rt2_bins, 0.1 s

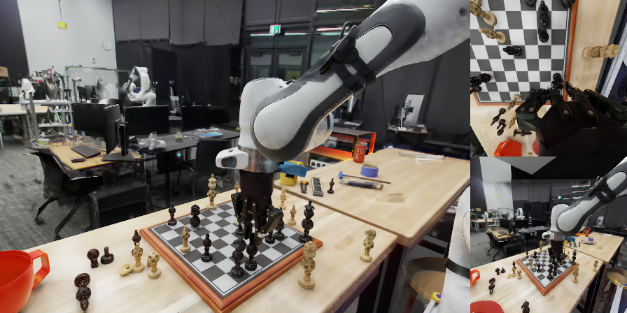R 377 86 100, 0 -1 -100, -100 1 0, 27. Camera 28 472 418, 72 -65 -25, -66 -75 5

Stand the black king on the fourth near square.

0 128 125 135 128 128 128 176
